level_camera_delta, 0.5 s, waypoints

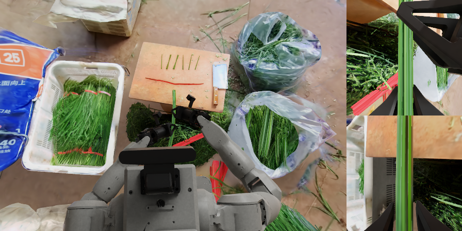R 3 1293 475, -62 64 44, 70 71 -3, 26. L -5 1297 387, 64 61 47, 71 -71 -4, 17. Camera 1367, 0 94 33, 100 0 0

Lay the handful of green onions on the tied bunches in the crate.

R510488499500500500518 L500500500500500500495
